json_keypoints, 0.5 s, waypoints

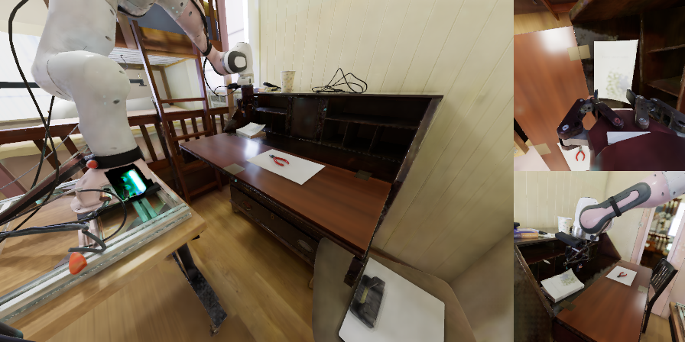R 677 64 135, 9 3 -100, 97 -22 8, 68. Camera -36 -645 290, 64 59 -49, 67 -74 -2
{"arm": {"points": [666.4, 60.2, 254.5, 633.8, 73.4, 131.6, 719.5, 54.3, 138.4]}}

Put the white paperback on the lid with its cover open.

{"arm": {"points": [737.5, 86.2, 211.9, 700.0, 94.3, 89.6, 787.7, 73.9, 94.6]}}
